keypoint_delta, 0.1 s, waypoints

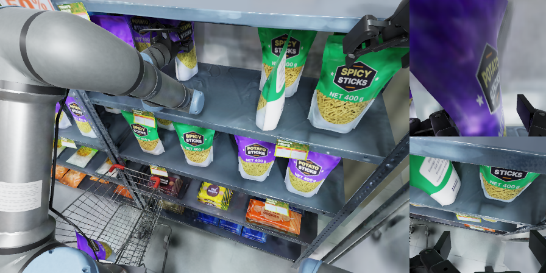R 295 235 376, 6 88 48, 99 0 -13, 88. L -115 397 883, 33 15 93, 94 0 -33, 70. Camera 559, -5 74 67, 100 6 0

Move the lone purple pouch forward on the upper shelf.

L508497495445502521550501483
